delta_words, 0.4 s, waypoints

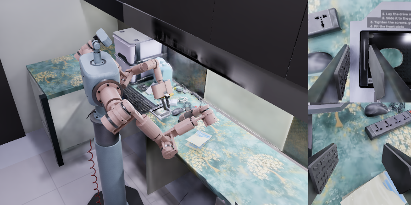R 203 1135 1475, -21 72 66, 91 -9 39, 56. L 90 1174 1657, 26 90 -34, -80 0 -60, 23. Camera 1292, 0 56 83, 100 0 0

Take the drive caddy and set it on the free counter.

R left 135 away 96 tipnear 11 ccw 10 close 1 L right 1 down 1 away 3 tipaway 0 close 11
